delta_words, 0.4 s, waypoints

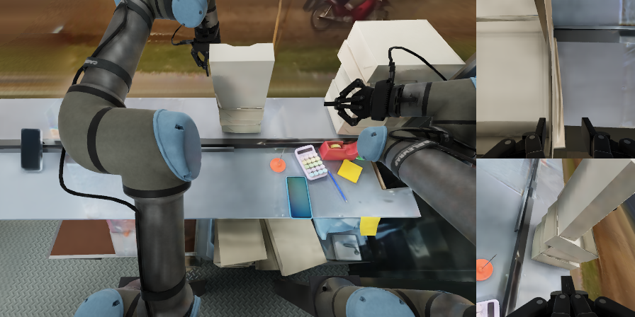R 268 447 442, -71 52 48, 0 -68 73, 0. L -97 510 672, 3 100 -6, -100 3 -2, 46. Camera 737, -1 87 49, 100 1 0

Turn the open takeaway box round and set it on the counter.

R right 7 near 5 tipnear 2 tipleft 1 open 1 L right 17 down 14 away 11 tipnear 5 ccw 1 tipleft 1 open 10
